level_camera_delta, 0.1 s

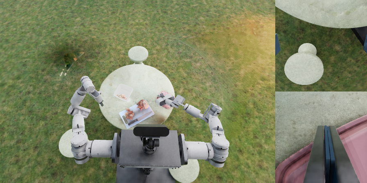R 194 1329 700, -31 69 66, 90 0 43, 0. L -364 1124 543, 4 100 -5, 75 -6 -66, 94. Camera 1355, -2 87 50, 100 2 0

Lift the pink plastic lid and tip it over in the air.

R512502493498501498500
